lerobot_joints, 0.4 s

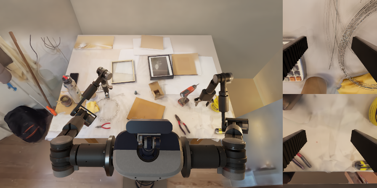R joints -57 62 89 -102 34 135 11, 456 -426 106, -3 0 -100, -1 -100 0, 75. L joints -132 -84 128 -73 -29 104 43, 594 327 23, 0 1 -100, -98 -21 0, 73. Camera -165 15 1293, 52 2 -85, 1 -100 -1
{"right_j1.pos": -56.9, "right_j2.pos": 62.4, "right_j3.pos": 88.7, "right_j4.pos": -102.3, "right_j5.pos": 34.3, "right_j6.pos": 134.9, "right_j7.pos": 10.8, "right_grip.pos": 100, "left_j1.pos": -132.1, "left_j2.pos": -83.9, "left_j3.pos": 128.3, "left_j4.pos": -72.8, "left_j5.pos": -29.4, "left_j6.pos": 104.0, "left_j7.pos": 43.0, "left_grip.pos": 97}

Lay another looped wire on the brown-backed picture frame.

{"right_j1.pos": -56.9, "right_j2.pos": 62.4, "right_j3.pos": 88.7, "right_j4.pos": -102.3, "right_j5.pos": 34.3, "right_j6.pos": 134.9, "right_j7.pos": 10.8, "right_grip.pos": 100, "left_j1.pos": -132.6, "left_j2.pos": -84.3, "left_j3.pos": 128.4, "left_j4.pos": -71.9, "left_j5.pos": -29.5, "left_j6.pos": 104.2, "left_j7.pos": 43.0, "left_grip.pos": 26}
